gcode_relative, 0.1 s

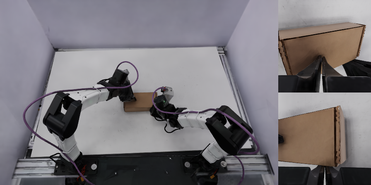R 284 -69 35, 69 30 -66, 0 -91 -41, 0. L 339 29 67, 40 -46 -80, 1 -86 50, 0. Camera -176 -4 969, 52 0 -85, -2 -100 -1

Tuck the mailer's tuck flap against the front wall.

T1 G91 G1 X-2.5 Y-1.4 Z1.1
